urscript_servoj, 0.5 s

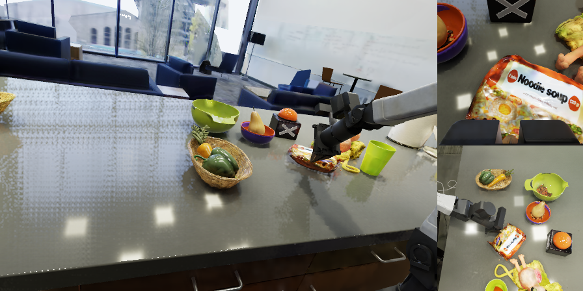R joints -6 96 61 -10 6 6, 419 -58 35, 69 -18 -71, -25 -97 0, 0. Camera -133 549 344, 83 -39 -40, -33 -92 21
servoj([-0.1052, 1.6759, 1.0653, -0.1796, 0.1071, 0.0988])
rq_move(255)

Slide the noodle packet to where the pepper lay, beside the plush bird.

servoj([-0.0909, 1.9020, 1.3175, -0.2198, 0.0242, 0.0205])
